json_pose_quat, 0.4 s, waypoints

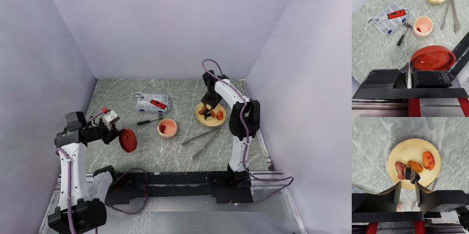R 418 -226 93, 24 -24 -94, -66 -75 2, 41. L 197 260 189, 54 -61 -58, -74 -67 1, 4. Camera -122 8 857, 52 -3 -85, -2 -100 2
{"right": {"position": [0.418, -0.226, 0.093], "rotation": [0.070, 0.922, -0.347, 0.155], "gripper": 0.041}, "left": {"position": [0.197, 0.260, 0.189], "rotation": [0.190, 0.812, -0.360, 0.417], "gripper": 0.004}}

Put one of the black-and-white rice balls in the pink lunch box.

{"right": {"position": [0.431, -0.231, 0.045], "rotation": [0.074, 0.908, -0.383, 0.152]}, "left": {"rotation": [0.190, 0.812, -0.361, 0.418], "gripper": 0.000}}
